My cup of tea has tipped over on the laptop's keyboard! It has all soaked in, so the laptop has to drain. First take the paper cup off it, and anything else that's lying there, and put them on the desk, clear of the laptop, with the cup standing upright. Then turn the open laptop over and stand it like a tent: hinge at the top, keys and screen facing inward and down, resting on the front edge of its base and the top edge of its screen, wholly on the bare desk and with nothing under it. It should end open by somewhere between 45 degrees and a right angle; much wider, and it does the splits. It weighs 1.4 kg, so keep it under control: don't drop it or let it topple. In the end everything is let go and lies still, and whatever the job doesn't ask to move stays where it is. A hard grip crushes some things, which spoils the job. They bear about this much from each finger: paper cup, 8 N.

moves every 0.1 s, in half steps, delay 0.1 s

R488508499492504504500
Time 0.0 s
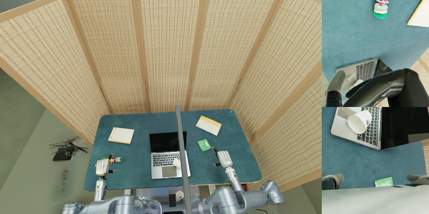C551 R586775353439570538489446583099e627710280 L409772341552573543481461590096e393707265

R476516501486510509500
R464524502477514515500
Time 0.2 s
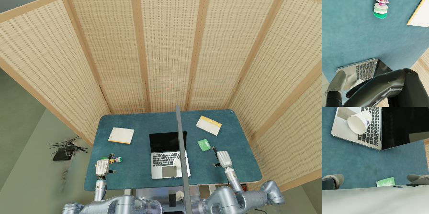C551 R585776353439571537492449586099e627710281 L409772341552573543481461590096e393707265

R458528502473516517500
R450530502471516519495
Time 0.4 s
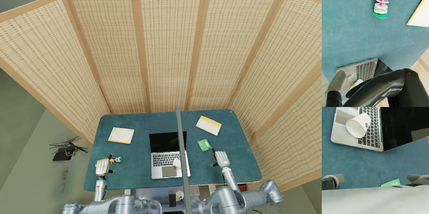C551 R582779353438571534499456590099e627711281 L409772341552573543481461590096e393707265

R448530502469518519495
R448530502469518521500
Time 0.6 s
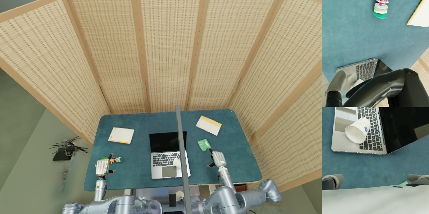C551 R577782353436571530507466594098e626712283 L409772341552573543481461590096e393707265

R448530502469518521500
R450532502469518519500
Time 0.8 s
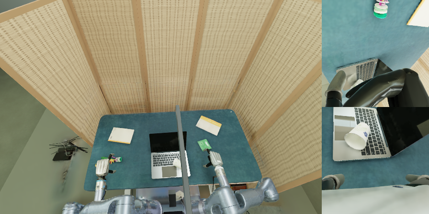C551 R572785353433570527516478596097e625714285 L409772341552573543481461590096e393707265

R448530502471518521500
R448528500471518521500
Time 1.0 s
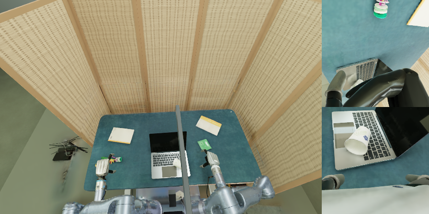C551 R568789353431568524523490597097e623717288 L409772341552573543481461590096e393707265

R448528498469518519500
R444526492469518519500
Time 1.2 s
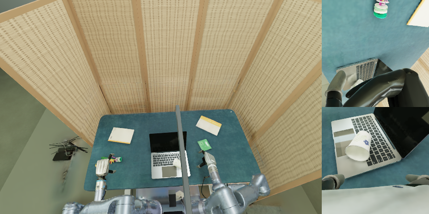C551 R563792353428566521530503595096e620720292 L409772341552573543481461590096e393707265

R446522488471518517500
R464512490484512509500
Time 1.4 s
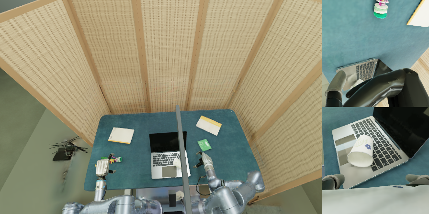C551 R557795352425563519536515592096e617722296 L409772341552573543481461590096e393707265

R470508493488510507500
R472510489486510507500
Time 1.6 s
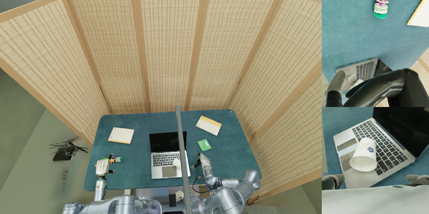C551 R554796351424562518539521590096e614725298 L409772341552573543481461590096e393707265

R470508489486508509500
R476508491488506507500
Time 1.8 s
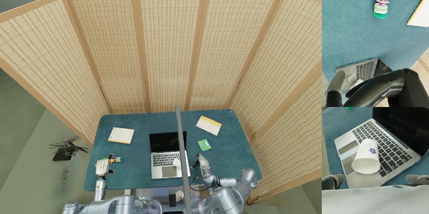C551 R551797350423561518541527587096e613726300 L409772341552573543481461590096e393707265

R486504495494504504500
R488502497494504502500
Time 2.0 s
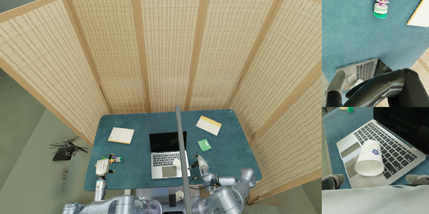C551 R549798349421560517542532585096e611727301 L409772341552573543481461590096e393707265

R488504497494504502500
R486504497494504504500
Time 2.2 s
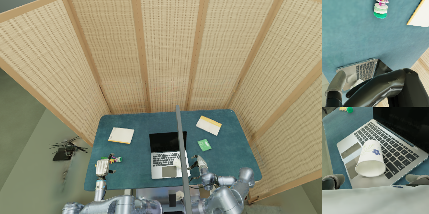C551 R548798349421559517543534584096e610728302 L409772341552573543481461590096e393707265

R488506495494504504500
R486504495494504504500
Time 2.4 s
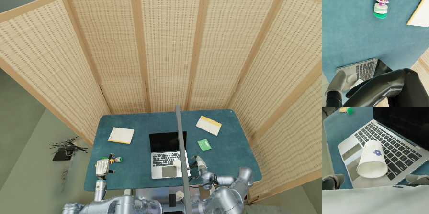C551 R547799348421559517544536582096e609728302 L409772341552573543481461590096e393707265

R490502498494504502500
R496500500
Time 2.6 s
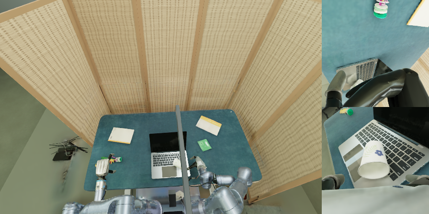C551 R546799347420558516545539581096e608729303 L409772341552573543481461590096e393707265

hold
hold
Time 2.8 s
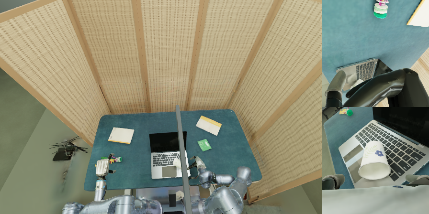C551 R546799347420558516545539580096e608729303 L409772341552573543481461590096e393707265

hold
R488508503500500500495
R478514505500500500495
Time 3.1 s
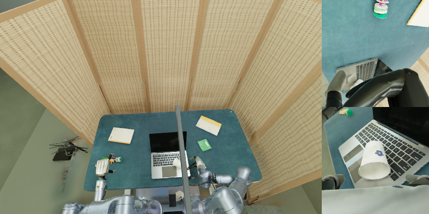C551 R545800348421559516546539580095e607730303 L409772341552573543481461590096e393707265

R466520506500498502495
R460524508
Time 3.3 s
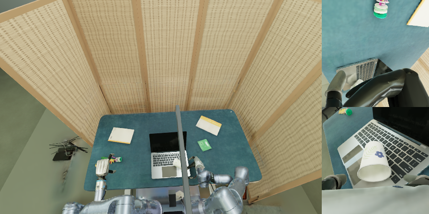C551 R543801348420558516545539580091e605731304 L409772341552573543481461590096e393707265

R460524506500500500495
R462522504500500500495
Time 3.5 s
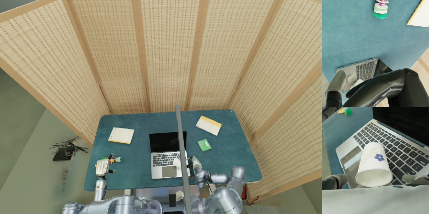C551 R538804349420558516545540580086e601734306 L409772341552573543481461590096e393707265

R474518505502500500495
R480514503502500500495
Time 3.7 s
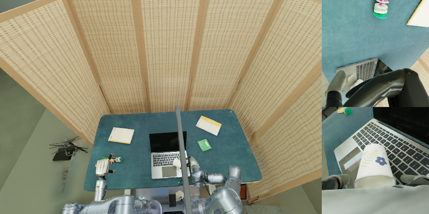C551 R535806350420558516545539580084e598736306 L409772341552573543481461590096e393707265

R490508502500500500495
R496502500500498500495
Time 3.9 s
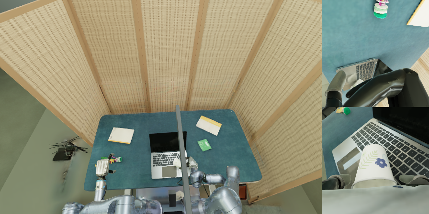C551 R534807350420558517545539580080e596737307 L409772341552573543481461590096e393707265

R500500500500500500495
R500500500500500500495
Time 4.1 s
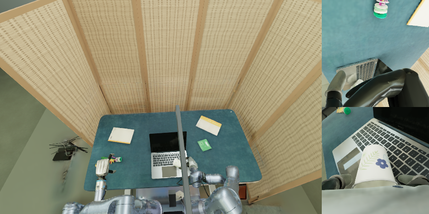C551 R533807350420558516545539580075e596737307 L409772341552573543481461590096e393707265

R500500500500500500495
R500500500500500500495
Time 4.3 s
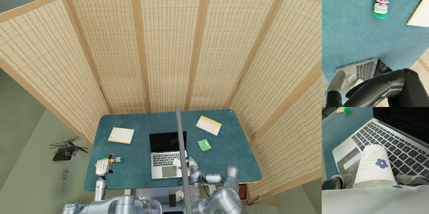C551 R534807350420558516545539580071e596737307 L409772341552573543481461590096e393707265

R500500500500500500495
R500500500500500500495
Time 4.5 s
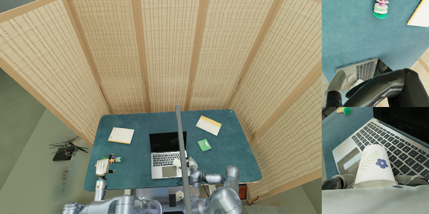C551 R533807350420558516545539580067e596737307 L409772341552573543481461590096e393707265

hold
hold
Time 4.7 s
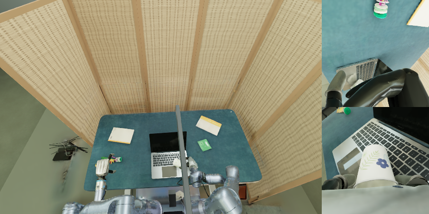C551 R533807350420558516545539580064e596737307 L409772341552573543481461590096e393707265

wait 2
R500486500
R500474500
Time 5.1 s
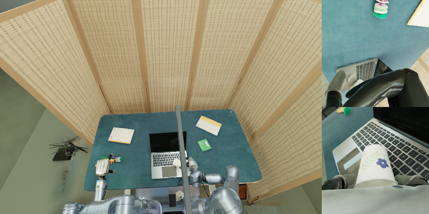C551 R533807350420558516545539580063e596737307 L409772341552573543481461590096e393707265

R500460502
R500454502
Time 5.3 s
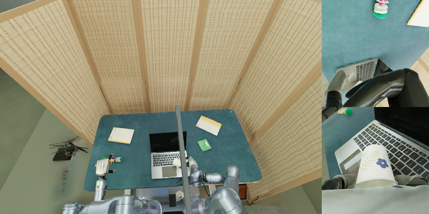C551 R533804350420558516545539580063e596736308 L409772341552573543481461590096e393707265

R500458502
R502464502
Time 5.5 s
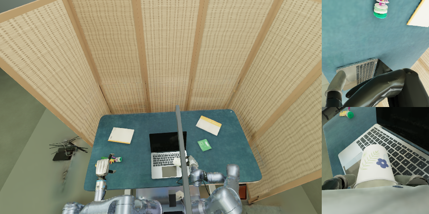C551 R533799350420558516545539580063e596735309 L409772341552573543481461590096e393707265

R502480502
R500492504
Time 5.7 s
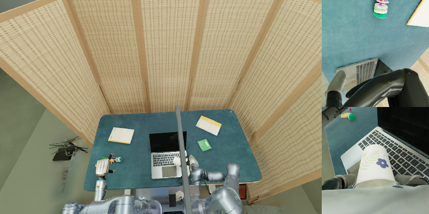C551 R533797350420558516545539580063e596734310 L409772341552573543481461590096e393707265

hold
hold
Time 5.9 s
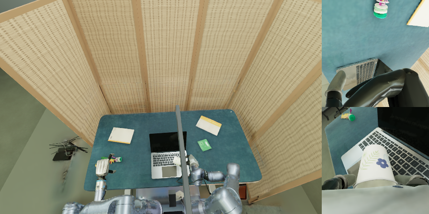C551 R533796350420558516545539580063e596734310 L409772341552573543481461590096e393707265

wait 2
R512498503498498490500
R524498505495496482500
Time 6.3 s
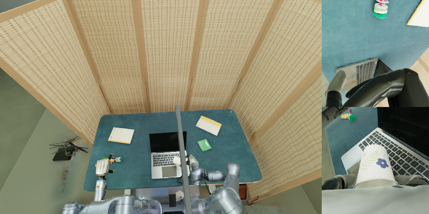C551 R534796350421559516545539580063e596734311 L409772341552573543481461590096e393707265

R536494510493494474500
R542494512491494468500
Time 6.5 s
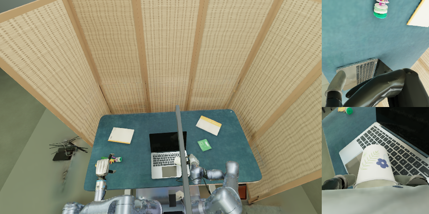C551 R536796350426566512546537580063e595732313 L409772341552573543481461590096e393707265

R544492512492494466500
R544492512492494466500
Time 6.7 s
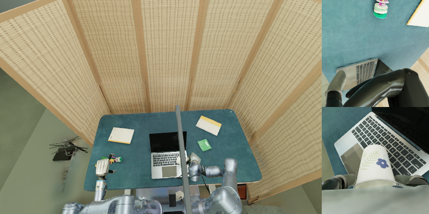C551 R541795351434575508548534581063e592729317 L409772341552573543481461590096e393707265

R546492512492494466500
R546494512492494466500
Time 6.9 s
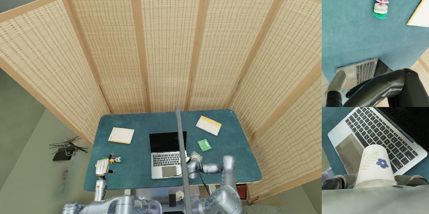C551 R546795352444583504550530581063e589727320 L409772341552573543481461590096e393707265

R546494512492494466500
R546494512490492465500e469460533
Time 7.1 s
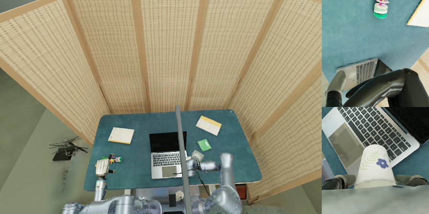C551 R550794353455589499552527581063e586724323 L409772341552573543481461590096e393707265

R546494510490492464500e465458530
R548492512492492464500
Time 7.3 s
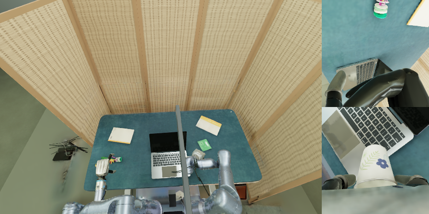C551 R555794354467594495553523582063e583721326 L409772341552573543481461590096e393707265

R550494510492492464500
R552496512492494464500
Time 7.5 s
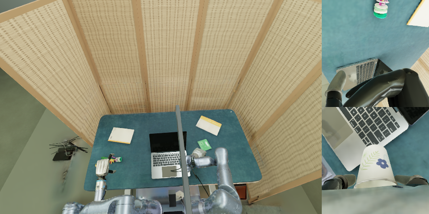C551 R560793355480597491553519583063e580718328 L409772341552573543481461590096e393707265

R557502513492494464500
R565506513492492464500e475482511
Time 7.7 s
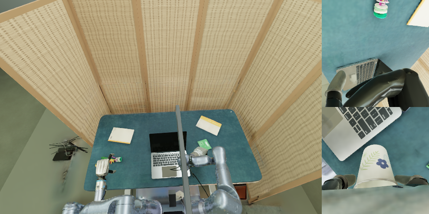C551 R566792357493599487553515584063e577717329 L409772341552573543481461590096e393707265

R569508513491492468500e482484509
R571508517491492468500
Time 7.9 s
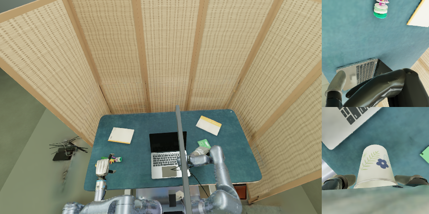C551 R572793358506598484552511585063e575716330 L409772341552573543481461590096e393707265

R552506512495496478500
R548508510495496478500
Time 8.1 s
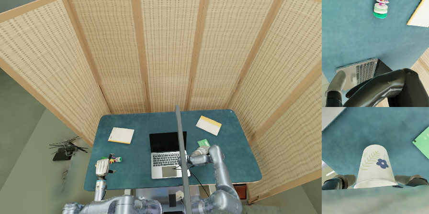C551 R579794359517597481551508585063e574715330 L409772341552573543481461590096e393707265

R559510513493494472500
R548510510495494478500
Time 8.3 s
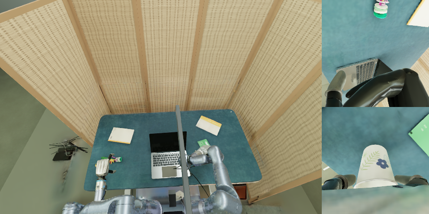C551 R585794361526594479551505586063e573716330 L409772341552573543481461590096e393707265

R542514510495496482500
R546516508495496480500
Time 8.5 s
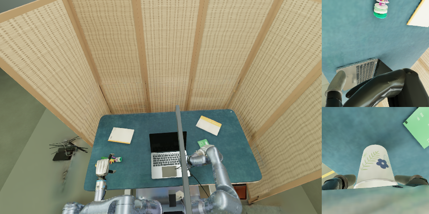C551 R589795362533592478549503587063e572718329 L409772341552573543481461590096e393707265

R544516506497496482500
R530522503497496488500
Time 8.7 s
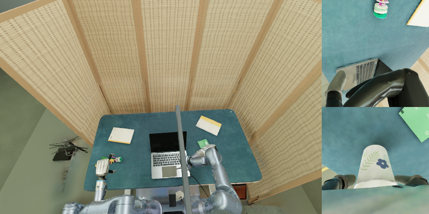C551 R594796363540589477548501588063e571720329 L409772341552573543481461590096e393707265

R520524503496498492500
R514522501498498494500
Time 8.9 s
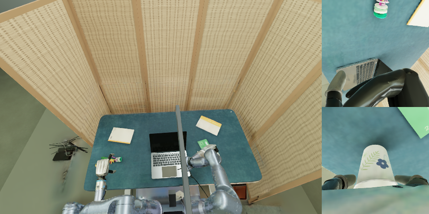C551 R597798364544587477547500588063e571722328 L409772341552573543481461590096e393707265

R512518501
R508514498498500496500
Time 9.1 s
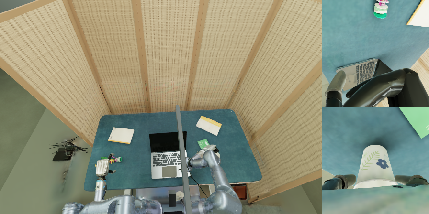C551 R598800364545586477547499588063e570724327 L409772341552573543481461590096e393707265

R504514498
R500516498
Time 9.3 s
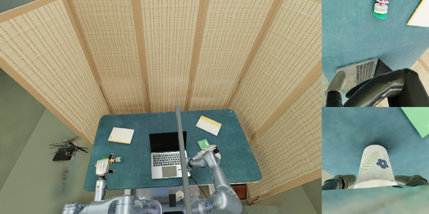C551 R599801364546585476547499588063e569725326 L409772341552573543481461590096e393707265

R500516500
R502516500
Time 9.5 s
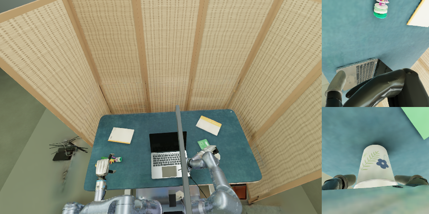C551 R598803364546585476547499588063e568726326 L409772341552573543481461590096e393707265

R502512498500498500530
R500506496500498500530
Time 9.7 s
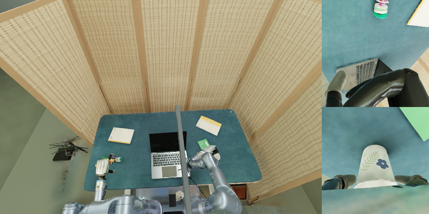C551 R599804364547585477547498588067e568727325 L409772341552573543481461590096e393707265

R500504496498500500514
hold
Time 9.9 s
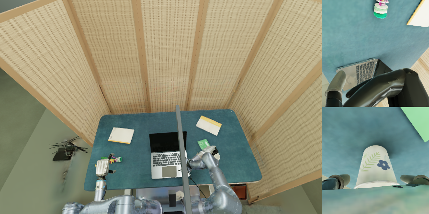C551 R599804364547585477547499588084e568727325 L409772341552573543481461590096e393707265

hold
hold
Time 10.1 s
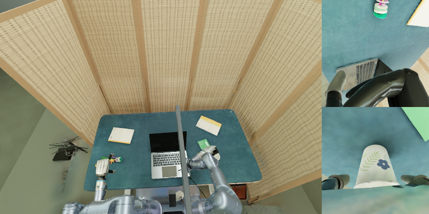C551 R599804364547585476547499588084e568727325 L409772341552573543481461590096e393707265

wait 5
R494482504 L510502508498500498500
R486464507 L519504519494502494500
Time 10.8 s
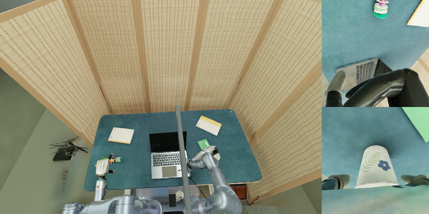C551 R598804363547585476547500588084e568727325 L409772341552573543480461590096e393707265

R479446517502500502500 L531504529492504490495
R475440517502500504500 L533506533490504490495
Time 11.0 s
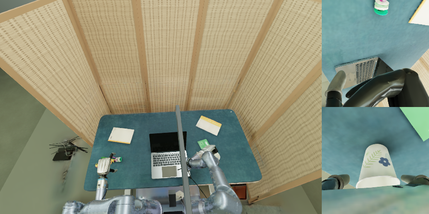C551 R597800364546585476547500588084e568724327 L412772343555573541480464591096e393707267

R471446521503498512500 L536508536488504489494
R469456523503498520500 L536508536488504489500
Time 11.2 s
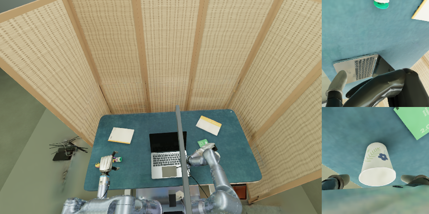C551 R594795366544587476546501589084e569719329 L415773347558572538480468593092e393706270

R469470527505496528496 L538506536488504489495
R467482531504496534500 L538506536488502489500
